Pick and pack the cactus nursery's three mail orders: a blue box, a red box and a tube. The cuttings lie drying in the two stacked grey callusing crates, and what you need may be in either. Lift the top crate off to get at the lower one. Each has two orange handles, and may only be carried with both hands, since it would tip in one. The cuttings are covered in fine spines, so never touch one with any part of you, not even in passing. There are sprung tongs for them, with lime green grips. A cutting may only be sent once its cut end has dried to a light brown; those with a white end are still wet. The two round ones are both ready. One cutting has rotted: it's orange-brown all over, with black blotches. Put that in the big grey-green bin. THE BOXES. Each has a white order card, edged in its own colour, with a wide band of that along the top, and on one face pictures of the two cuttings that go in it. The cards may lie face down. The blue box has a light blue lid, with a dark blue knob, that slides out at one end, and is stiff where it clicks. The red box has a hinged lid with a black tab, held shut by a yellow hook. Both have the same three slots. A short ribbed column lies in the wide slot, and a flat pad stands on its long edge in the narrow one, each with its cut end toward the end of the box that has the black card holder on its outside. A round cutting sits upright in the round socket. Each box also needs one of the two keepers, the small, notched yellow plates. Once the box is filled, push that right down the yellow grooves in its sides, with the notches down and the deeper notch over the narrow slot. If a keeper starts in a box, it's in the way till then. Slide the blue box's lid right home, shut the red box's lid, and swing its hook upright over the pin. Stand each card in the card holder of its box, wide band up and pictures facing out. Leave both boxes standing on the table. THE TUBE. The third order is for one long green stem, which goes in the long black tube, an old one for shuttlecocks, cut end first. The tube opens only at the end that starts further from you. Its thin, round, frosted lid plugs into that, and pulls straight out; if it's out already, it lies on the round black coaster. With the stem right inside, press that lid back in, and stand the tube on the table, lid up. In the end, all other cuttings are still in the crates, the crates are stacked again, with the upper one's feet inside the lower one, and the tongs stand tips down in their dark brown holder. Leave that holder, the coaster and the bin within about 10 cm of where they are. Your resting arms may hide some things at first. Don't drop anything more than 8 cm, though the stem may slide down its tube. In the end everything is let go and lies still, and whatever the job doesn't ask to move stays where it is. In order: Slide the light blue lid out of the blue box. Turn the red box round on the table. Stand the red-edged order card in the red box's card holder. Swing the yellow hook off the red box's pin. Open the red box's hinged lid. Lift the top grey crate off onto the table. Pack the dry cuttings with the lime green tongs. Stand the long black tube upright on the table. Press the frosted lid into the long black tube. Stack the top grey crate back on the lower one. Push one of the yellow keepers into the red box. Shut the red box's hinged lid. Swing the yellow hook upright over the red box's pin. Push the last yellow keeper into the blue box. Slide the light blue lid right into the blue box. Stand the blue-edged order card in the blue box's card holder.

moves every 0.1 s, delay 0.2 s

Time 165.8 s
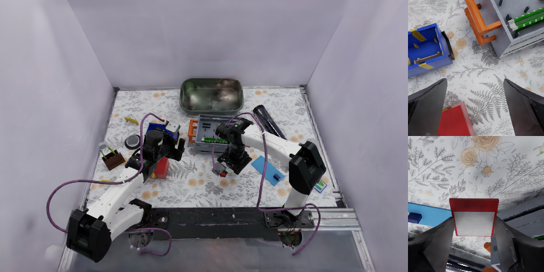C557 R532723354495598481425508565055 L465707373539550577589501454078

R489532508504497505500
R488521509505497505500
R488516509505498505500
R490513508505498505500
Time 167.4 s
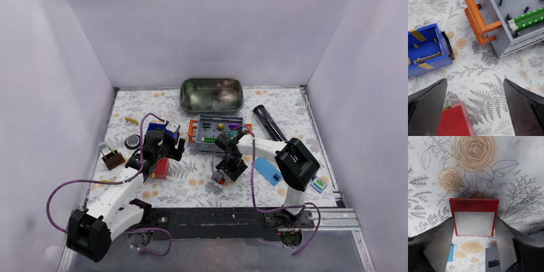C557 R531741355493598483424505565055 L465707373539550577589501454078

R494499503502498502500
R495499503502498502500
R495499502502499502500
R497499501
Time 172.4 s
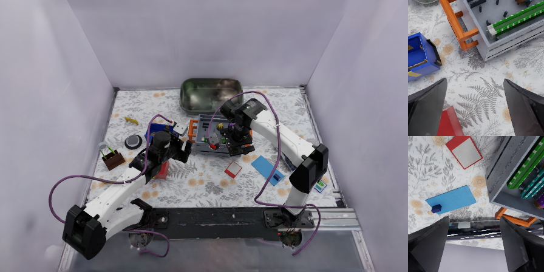C557 R534699363488599500473497596070 L476704369545548575585502447078

R503501521505521500494 L533500490500498501500
R502501523506522500494 L533503491500498500500
R501501524506521501495 L532504492501498500500
R501501524506522501500 L533508493502499499500
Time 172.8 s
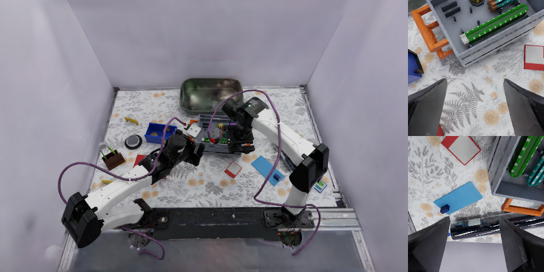C557 R537699365489599503490496599064 L489703364548549573583503444078

R501501525507522502500 L535510494503499498500
R501501524507521502500 L534512495503499498500
R501501525507522502494 L533518495502499498500
R501501525507522502494 L532523495502499497500
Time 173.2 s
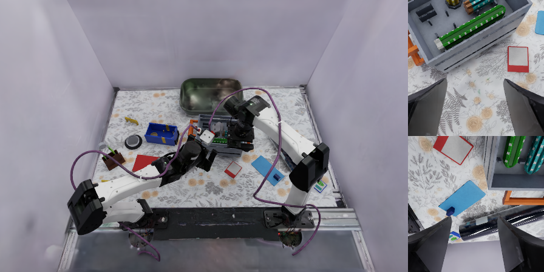C557 R538699367489599508508493599064 L501706360551548571580503440078

R501501524506521502495 L529523496503499497500
R502501525506521502495 L529528495503499497500
R502501525507522502500 L527534493502499498500
R501501526507521502500 L524537493501499499500
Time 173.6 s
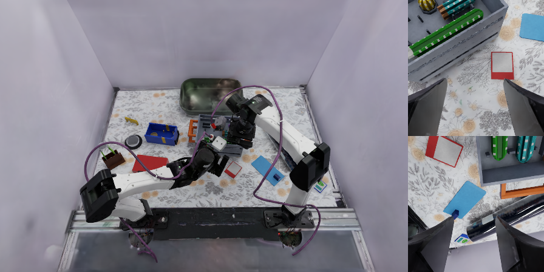C557 R540699370489599512526491596057 L513711358555544571579503438078

R501500526508522503500 L524539492501500499500
R501500526508522503500 L524538492502500498500
R502500526507521503500 L523535492
R503501527508524503494 L513527494
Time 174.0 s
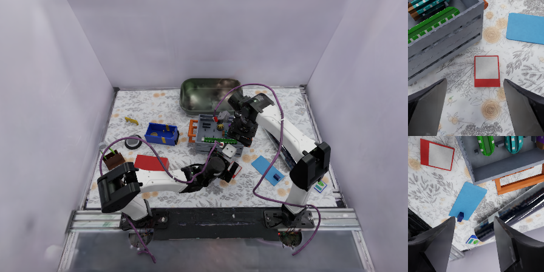C557 R541699373490598517543489590054 L523720355557542570577502436078

R504501528508526504494 L502517498
R504501531509529504493 L496506502
R505501531509530505500 L493505503
R505501531510530505494 L492508502
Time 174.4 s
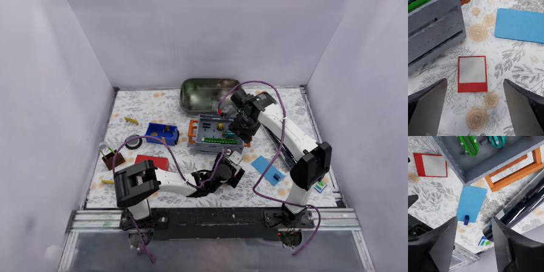C557 R543699376491597522561488579047 L528725353559540570576501435078

R505501531510530505500 L491510501
R506502531510530506494 L491510501
R507503531510531506500 L492510500
R507505531510531506500 L494508500
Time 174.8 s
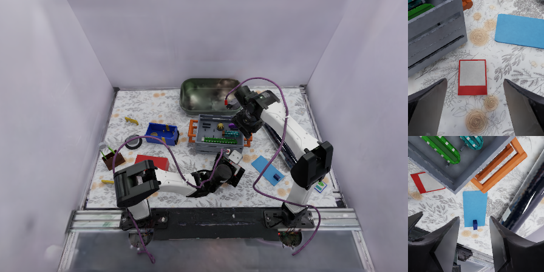C557 R544698380493595529579488560041 L528725353558539571577501437078

R508506530510531506500 L497505499
R508509529510531506500 L499504499
R508510529511531507500 L500503499
R508511529511529507500 L499502500
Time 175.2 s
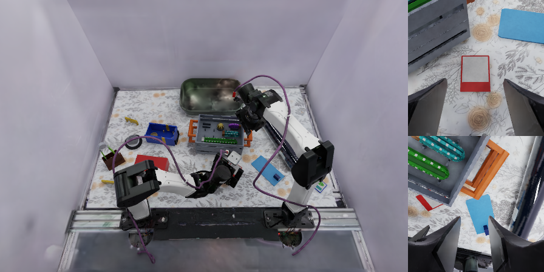C557 R547700385496594535592490537039 L526726353557540571578502437078

R507509528512526507500 L499502500
R506504528512523506500
R505499524511517504500
R504496523511515504500
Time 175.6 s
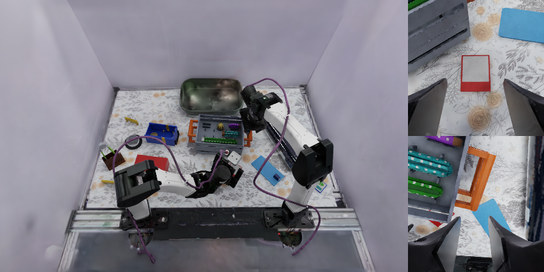C557 R549706388500593537599494515039 L526726353557541571578502437078

R505498522511514503500
R507501521510515503500
R508501521510515503500
R507499521510514503500
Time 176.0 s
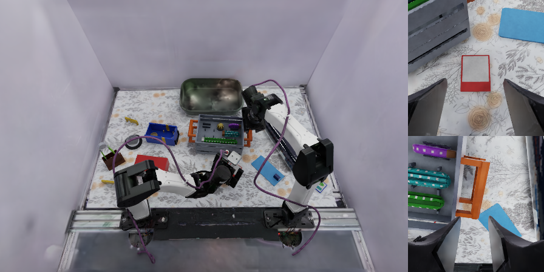C557 R549707390501591540600497504039 L526726353557541571578502437078

R506496520510511502500
R504493518509508501500
R504492517509506500500
R504493515508505499500
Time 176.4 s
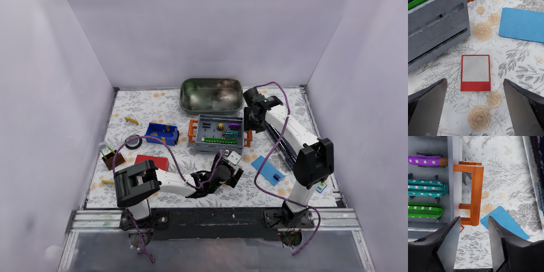C557 R549709392502591542600500496039 L526726353557541571578502437078

R505493515508505499500
R504494512506504499500
R504496509504503500500
R502498505
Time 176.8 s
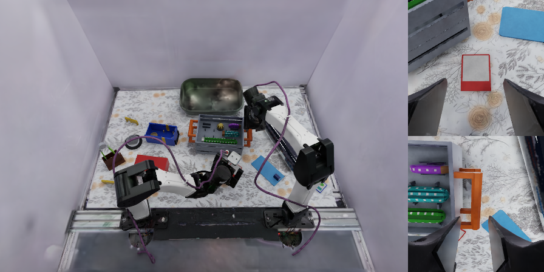C557 R550707394503588547600500493039 L526726353557541571578502437078

R501499502
hold
hold
hold
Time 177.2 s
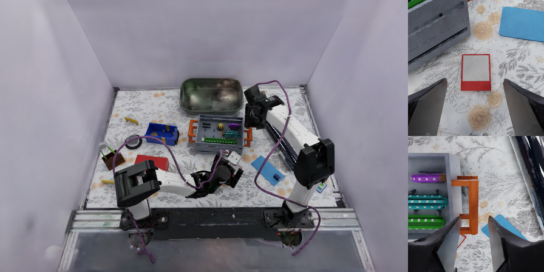C557 R551707396504587548600500491039 L526727353557541571578502437078

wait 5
L502511502
L503520503
L503521503
L504517502
L507506503502501495500
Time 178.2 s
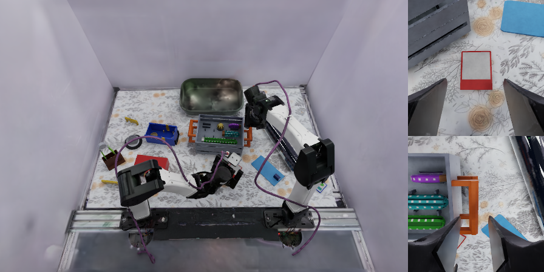C557 R551707396504587548600500491039 L525734353555545571577505437078

L509502504502501493500
L508502503502501494500
L507501503502501495500
L506499504502500495500
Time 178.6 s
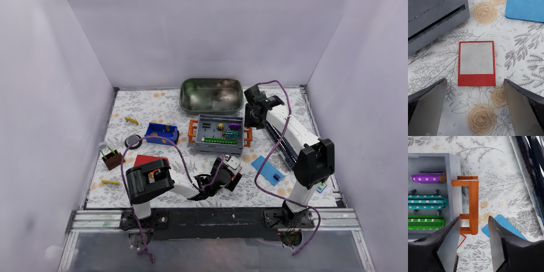C557 R551707396504587548600500491039 L526739353555545570577504437078

L506499504502500495500
L505501503502500496500
L505502503501500497500
L503502503
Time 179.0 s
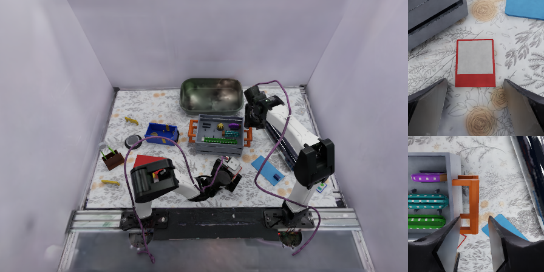C557 R551707395504588548600500491039 L526740353556543571577503437078

L501502502
L500502501
L500502501
L499502501
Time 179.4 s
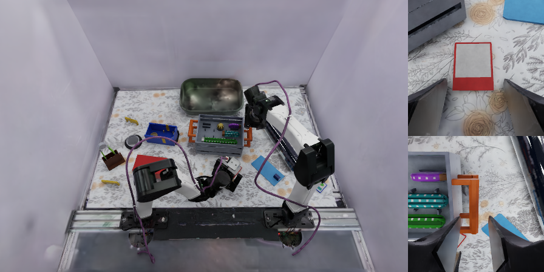C557 R551707395504588548600500491039 L527740353557541571577502437078

L500502501
L499502501
L499502501
L499502501
L499502501
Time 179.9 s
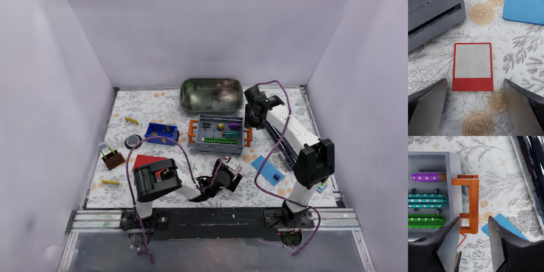C557 R551707395504588548600500491039 L528740353557541571577502437078

L499502501
L499502501
L499502500
L498502500
L498502500
L498502500
L499502500
L499501500
L499501500
L498502500
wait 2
L499501500
L499501500
hold
L499501500
hold
L499500500
L499500500500500500494
L499500500500500500494
L499500500500500500489
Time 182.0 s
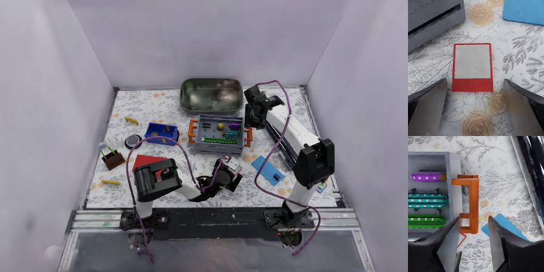C557 R551707395504588548600500491039 L528740354558541571577501436076

L498500501500500501489
L498500501501500501489
L499500500501500501489
L499500500501500501489
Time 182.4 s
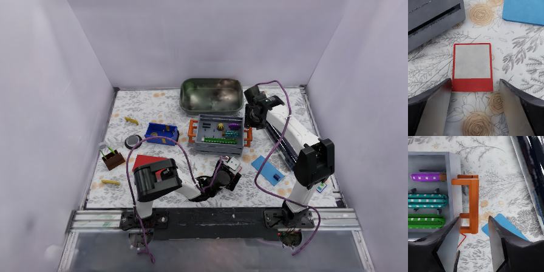C557 R551707395504588548600500491039 L528740354558541571577501436062

L499500500500500500489
L499500500500500500489
L499500500500500500494
L499500500500500500494
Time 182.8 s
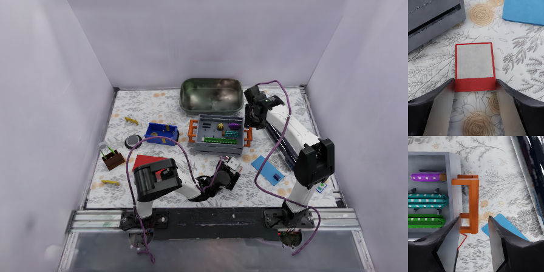C557 R551707395504588548600500491039 L528740354558541571577501436056

L499487500500500500494
L499474500500500500504
L499453500
L503432501
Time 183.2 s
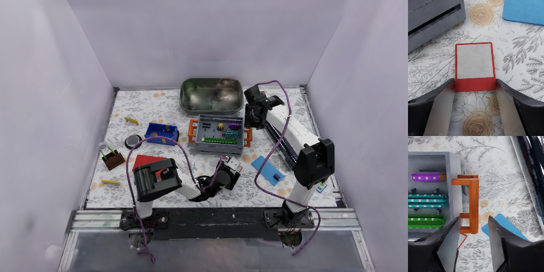C557 R551707395504588548600500491039 L527740353557543570577502436056

L509411502503500495500
L516419505504500491500
L514417504504500492500
L499427503504500500500
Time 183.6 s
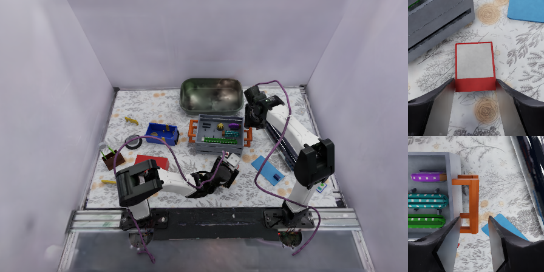C557 R551707395504588548600500491039 L524725353554546570577506436056

L487425504506499507500
L478428506508499510500
L469441507509499514500
L462463507508499519500
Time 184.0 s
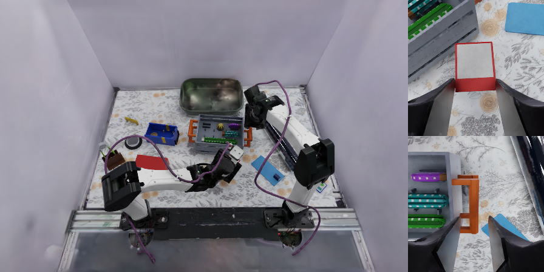C557 R551707395504588548600500491039 L521711353550551570576514436056

L459476507507499522500
L460477507507500521500
L462471508507501519500
L463467509506501517500
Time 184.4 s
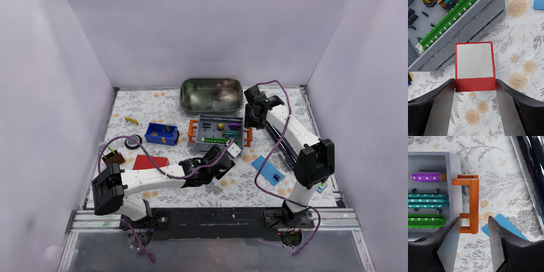C557 R551707395504588548600500491039 L507710354534561571568537436056

L464467509505502517500
L464469509503502517500
L462473508502503518500
L462474508500504517500
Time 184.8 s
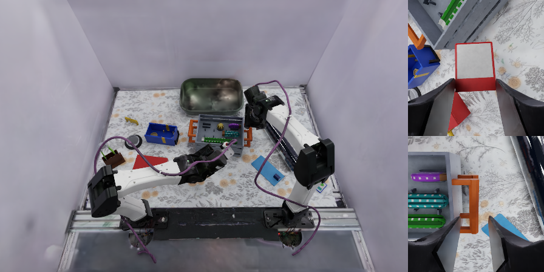C557 R551707395504588548600500491039 L493708355518569570554553435056

L461474508499505517500
L461474509498506516500
L463476508496507516500
L479479506498506509500
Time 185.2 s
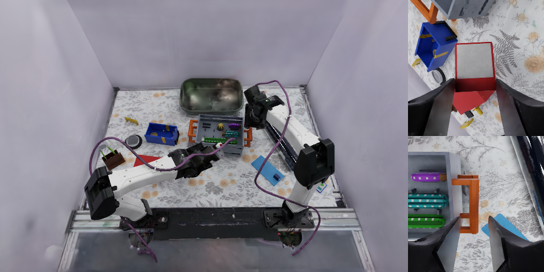C557 R551707395504588548600500491039 L477707356500575566538561430056

L480480505496507508500
L478481506495508508500
L485481507497506504500
L480481508496507505500
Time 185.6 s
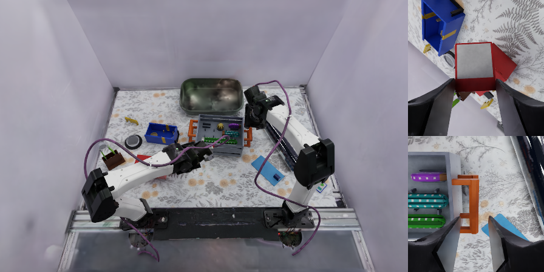C557 R551707395504588548600500491039 L466706357487580558523560423056

L479482507494508505500
L484483508496507503500
L480483508494507503500
L478484508492509504500
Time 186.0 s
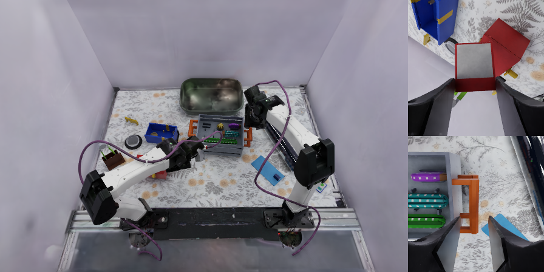C557 R551707395504588548600500491039 L455706357478584549513553416056

L484485509494508502500
L478485510493509503500
L477485510491511503500
L483485510494509501500
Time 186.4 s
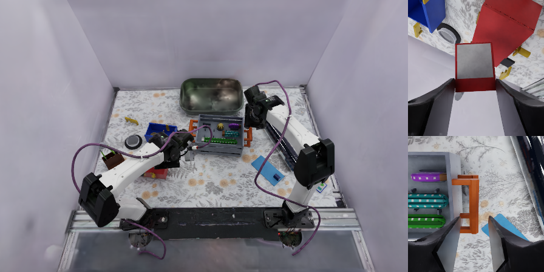C557 R551707395504588548600500491039 L445706358471587539504542409056

L477485511492509501500
L477487511490511502500
L481488511492510500500
L476488512490510501500
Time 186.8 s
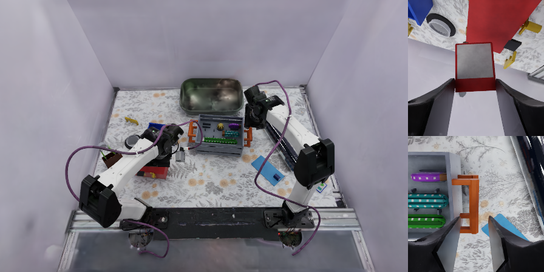C557 R551707395504588548600500491039 L435705358467590528497528404056

L475490513488512501500
L479491514490511500500
L475497514489511499500
L477503514489513499500
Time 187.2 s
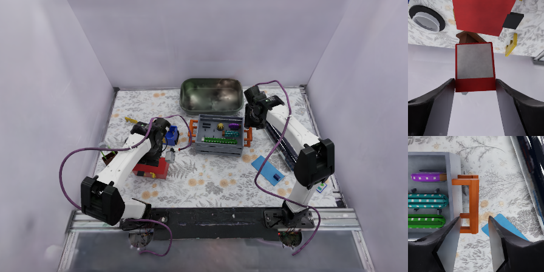C557 R551707395504588548600500491039 L424704358463592514492512401056

L479504515491511498500
L488510515496509498500
L499513516501508497500
L505516515504506497500
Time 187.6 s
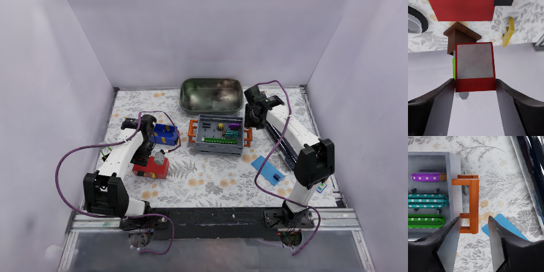C557 R551707395504588548600500491039 L415707358463593502486496401056

L505518514505504497500
L505515515506502497500
L504512515507501497500
L504510515507500497500
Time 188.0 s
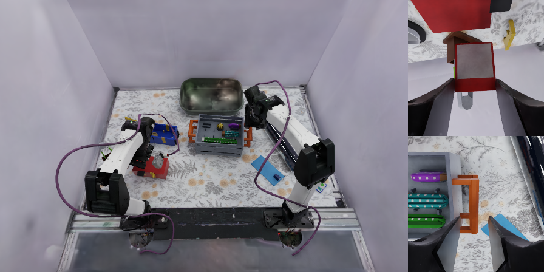C557 R551707395504588548600500491039 L415713358464593501481494402056

L504509514507500497500
L505509514507500498500
L505509514507501498500
L505507513506501498500
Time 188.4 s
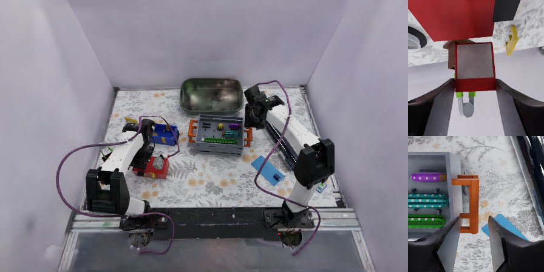C557 R551707395504588548600500491039 L415716359464593502481494402056

L505503513506500498500
L505500514506500498500
L505499513506500498500
L505499513507500498500
